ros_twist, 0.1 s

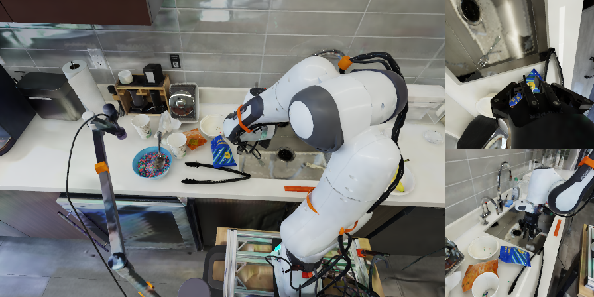R 414 222 265, 4 12 -99, -96 26 -1, 30. Camera -267 249 1131, 62 5 -78, 8 -100 0

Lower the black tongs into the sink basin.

twist: {linear: {x: -0.119, y: 0.084, z: 0.013}, angular: {x: -0.10, y: -0.01, z: 0.38}}
gripper: {position: 0.030}
